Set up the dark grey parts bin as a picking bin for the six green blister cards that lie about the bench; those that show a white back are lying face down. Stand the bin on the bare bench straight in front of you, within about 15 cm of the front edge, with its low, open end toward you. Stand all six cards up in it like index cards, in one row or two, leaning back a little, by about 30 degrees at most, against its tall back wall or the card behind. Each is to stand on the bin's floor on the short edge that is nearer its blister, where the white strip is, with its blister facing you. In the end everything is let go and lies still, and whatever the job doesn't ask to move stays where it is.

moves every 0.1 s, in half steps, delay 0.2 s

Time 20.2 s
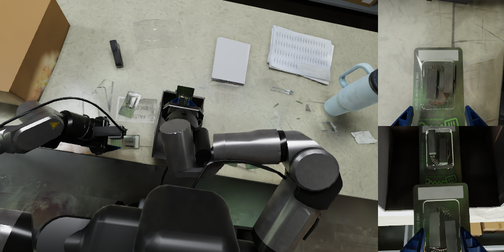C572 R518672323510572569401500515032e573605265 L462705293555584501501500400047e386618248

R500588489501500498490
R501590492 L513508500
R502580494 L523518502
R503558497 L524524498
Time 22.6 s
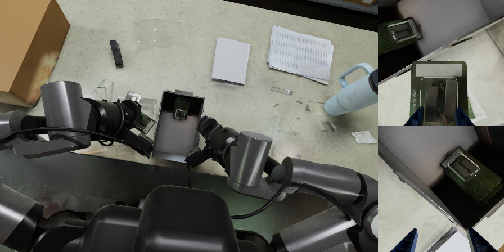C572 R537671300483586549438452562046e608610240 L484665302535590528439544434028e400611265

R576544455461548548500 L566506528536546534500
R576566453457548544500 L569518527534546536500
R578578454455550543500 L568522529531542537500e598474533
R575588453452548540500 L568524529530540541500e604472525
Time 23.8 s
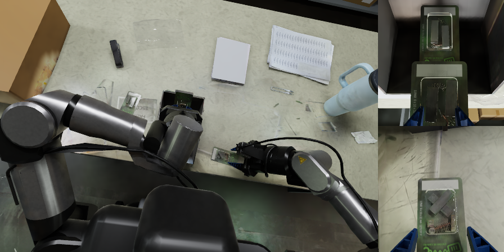C572 R564703280444582516526499596046e622620210 L517672316511580559401501517028e447605283

R503504499
R503504499
R501504498
hold
hold
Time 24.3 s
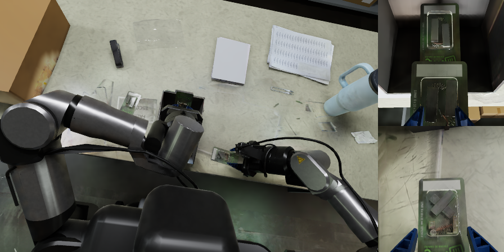C572 R564704279444582515526500596046e622620211 L517671317511580559402500517028e448604283

hold
L499516497
L499534497
L499568496500500500500
L499590496
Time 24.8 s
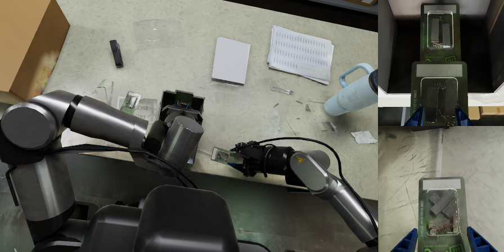C572 R564704279445582515526500596046e622620211 L517673317511579560401501517028e448604283

R490510503 L496592494
R483518507 L498578495
R479522505 L499556496
R482522504 L499540496
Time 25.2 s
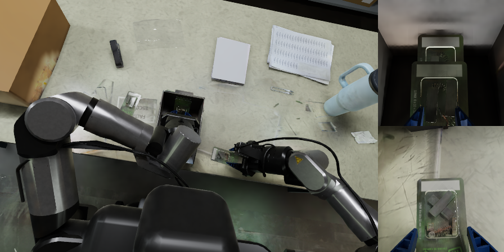C572 R563705280445582516527500596046e622620212 L517688317511579560401501517028e451611287

R489514500498500499477 L499530497e509500499
R496504499498500499477 L499528497e510496497
R500500500500500500486 L500514500500500500515
R500500500500500500491 L501504498500500500515
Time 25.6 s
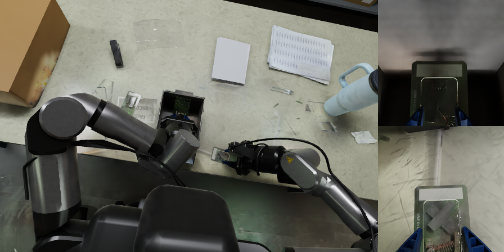C572 R560709281445582515527500596036e622622215 L517696316511580560401501517028e453614288

R500488500500500500491 L501500498500500500510
R500476500500500500491
R498456506505496498490 L500482489
R495442509510494497490 L497464478
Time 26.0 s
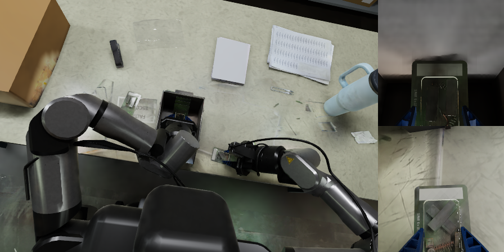C572 R560709280445582515527501596033e622622215 L517697316511580560401501517041e454614288

R489428513516488491490 L495426483500496494500
R486420516520482486490 L492402493500490489500
R480410520526476482490 L477408504498466471505
R477406522529474479490 L461430507493446455505
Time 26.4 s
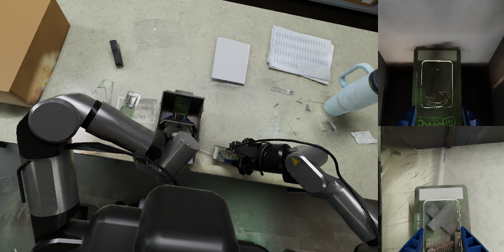C572 R559697281448584516521494598033e621619212 L515688313510580559401503514041e450609285

R475404523532470477490 L450454509491438450500
R472404524530468477490 L450464509489438449500
R467414526530466475490 L448474509488438451500
R463422531532464471490 L449474511489438449500
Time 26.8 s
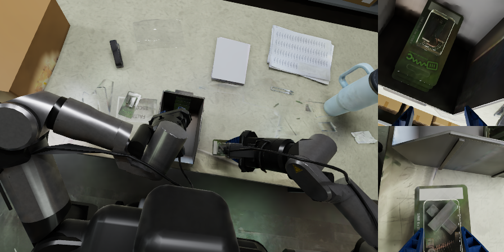C572 R556682284456587522503477597033e620616212 L509675314512579560406529481046e440604282

R459438532531462469490e482496572 L450484509488438451500
R454450534531462469490e477498581 L450490509488436451500
R448472532526462469490 L450502509488438451500
R448482532523462466490 L448510509488438451500
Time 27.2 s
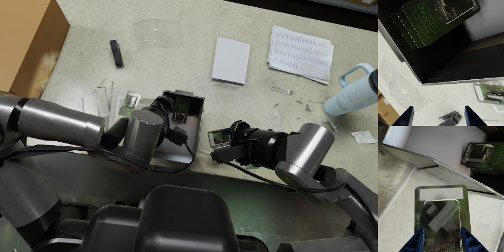C572 R548666291470590532469459585033e617613225 L497670317514580559448557436046e425605279

R445490533524460464490 L448522509486438450500
R445498535522462463490 L448530509486438450500
R445510535518462462490 L445542510485438452500
R445514535518462462490e428470563 L445550510485438452500
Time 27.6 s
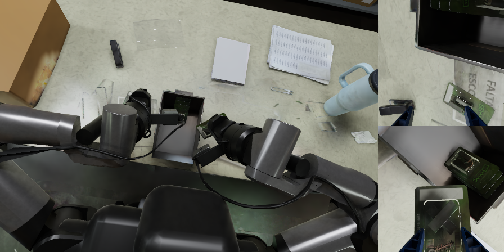C572 R538664298482590541437458566033e608611241 L487673319517579559505559419046e413608274

R445518535517462459490e423466555 L444562507483436453500
R446516538516462457490 L444568507483436453500
R449518535512466460490 L446572508483438453500
R452516532511470464490 L443576509483438453500
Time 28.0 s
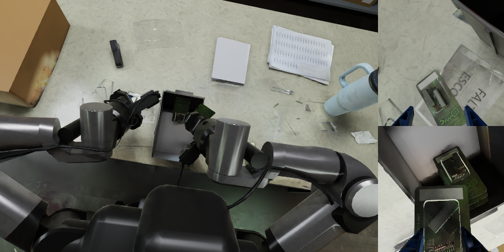C572 R528667305495587549413473540033e594607255 L476682321518579558560538430046e402614269

R461514526509476469490 L451578512483444460500e459562479
R468510523507480475490e441480515 L459578515485452465500e456636486
R479506516504486482490e458478504 L480562520491470478500
R485500512504492489490 L489556524493480485500e487606502
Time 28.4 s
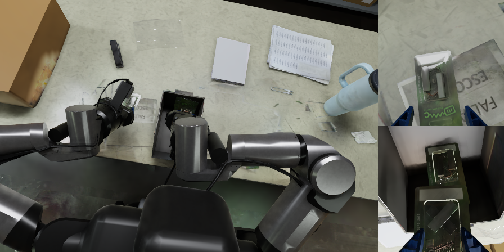C572 R519671311505584555403491522033e580606263 L468695324519579558589511455046e395621264

R494498506502496494490 L491536514496490494500
R497498503 L499512504
R499496502
hold
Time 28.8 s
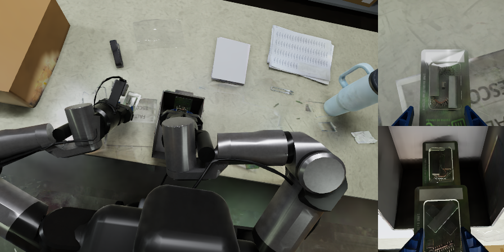C572 R516672313508582557401500515033e574603264 L465704327519580557595500467046e392639264

hold
hold
hold
hold
hold
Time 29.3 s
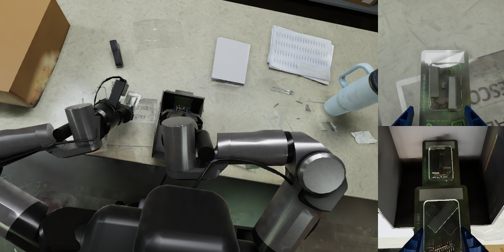C572 R516672313508582557401500515033e574604264 L465704328519580557594501467046e392639265

R500516500
R502534501
R500570500
R501592498500500500490 Le499526497
R502592494 Le499532497
R502582494
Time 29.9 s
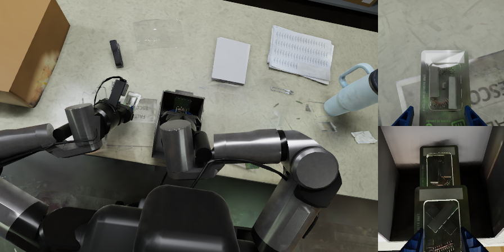C572 R516677314508581558401499515033e573606265 L465704328519580557594501467046e392640265

R501558496
R502544494e489506507
R501532498e489498502 L507508509e509544505
R500524500 L518518519e519560513
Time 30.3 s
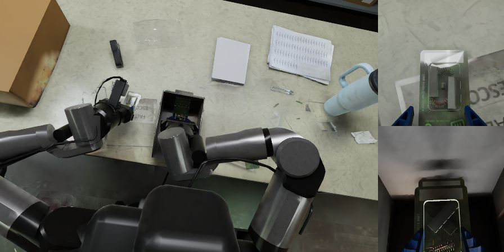C572 R516693314508581558401500515033e571613269 L466704328519580557594500467046e392644265

R500514500500500500514 L518526519
R499506497500500500510 L508524518
R501504498499500502506 L501516509498500499477
L499508502498500499477e502526494
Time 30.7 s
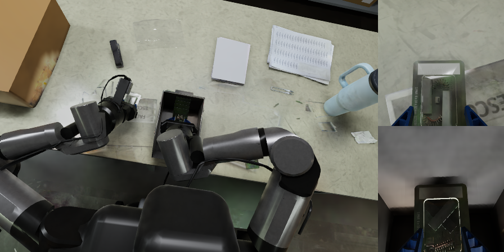C572 R516697314509581558401500515039e570613270 L468707331520579558594501467046e395651267

R500486489e498484493 L498504499498500499486e502528494
R497470480e497474490 L498504499498500499491
R497434484501502503500 L498488499500500500491
R502410490501506504500 L498472499500498500491
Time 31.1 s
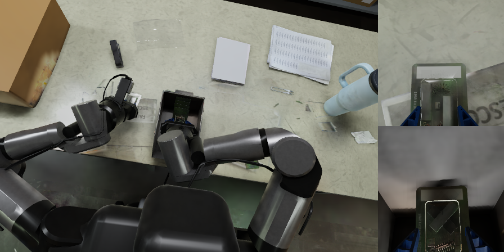C572 R516696312508582557401500515043e570611269 L469709332520580557594500466033e395654267

R525410490499528521505 L503446499502508507490
R548426485496550535505 L509428499506518513490
R563448480492560540500e576498466 L518412498511534523490
R563460478492562540500e574506465 L522406493512544532490
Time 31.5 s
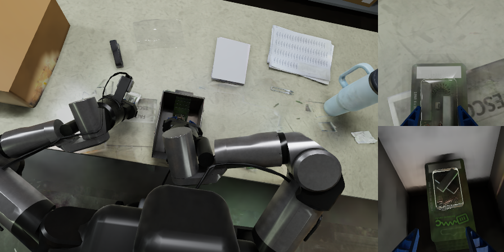C572 R520681308509584554405491529045e576604263 L469702331519581556593504463032e396650268

R566472475490566539500 L525400494512550536490
R568472476490568539500 L528400493514552539490
R568478476490568535500 L531410492512552536490e532424524
R568482476490568533500 L531418490512552536490e529412515
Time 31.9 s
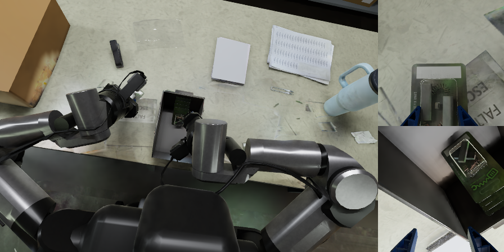C572 R533673303507589544434471569047e590604256 L473684329518581556572528437032e400640274

R568492476489570530500 L529432489512550538490
R570498476489572530500 L534442487512552538490
R570510476488572528500 L540456485512554538490
R570518476487572525500 L540464485510554538490
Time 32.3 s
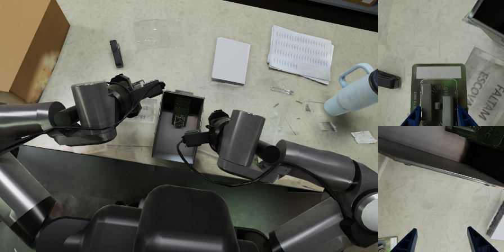C572 R547670298505594534484467593047e600604247 L479670327516581556534548419032e407625277

R571528475486574522500 L541478481509554539490
R571536475486574521500 L541484481509554539490
R572546473485574518500 L544492478509554539490
R570552472486574516500 L546496478510554538490
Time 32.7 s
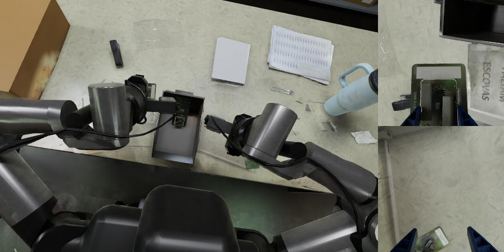C572 R559673294503597525532476591047e608607240 L485664324515582556493557418032e413616279

R570556472484574514500 L547506477507556539490
R570560472484576514500 L547510477507554539490
R569564474484574509500 L549514477507554539490e550476508
R567568473483572507500 L549516477507556539490
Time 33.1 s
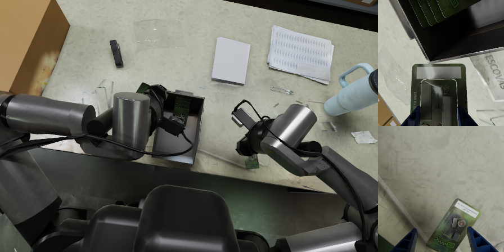C572 R574684288502599512581492558047e614612232 L495664319513582555442552437032e423610281

R553570477487558506500 L547516477507556539490
R545570482490546503500 L549518475505556538490
R526558488494524500500 L549518475505554538490e558480500
R509546493496508501500 L549518477505554538490e557476495
